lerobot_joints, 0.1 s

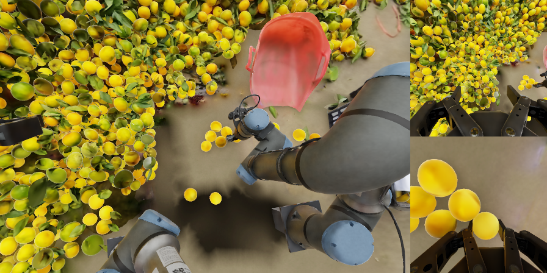R joints -52 -130 -134 -5 90 26, 402 -168 20, 0 1 -100, 20 -98 -1, 48. L joints -46 -55 -110 -84 70 41, 380 378 606, 49 -2 -87, -2 -100 0, 88. Camera 239 94 958, 20 -11 -97, -16 -98 8
{"right_j1.pos": -51.6, "right_j2.pos": -130.0, "right_j3.pos": -134.5, "right_j4.pos": -5.3, "right_j5.pos": 90.1, "right_j6.pos": 25.9, "right_grip.pos": 54, "left_j1.pos": -45.7, "left_j2.pos": -54.7, "left_j3.pos": -109.8, "left_j4.pos": -84.5, "left_j5.pos": 69.6, "left_j6.pos": 41.0, "left_grip.pos": 100}

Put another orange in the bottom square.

{"right_j1.pos": -51.6, "right_j2.pos": -129.9, "right_j3.pos": -134.6, "right_j4.pos": -5.2, "right_j5.pos": 90.2, "right_j6.pos": 25.3, "right_grip.pos": 72, "left_j1.pos": -45.7, "left_j2.pos": -54.7, "left_j3.pos": -109.8, "left_j4.pos": -84.5, "left_j5.pos": 69.6, "left_j6.pos": 41.0, "left_grip.pos": 100}
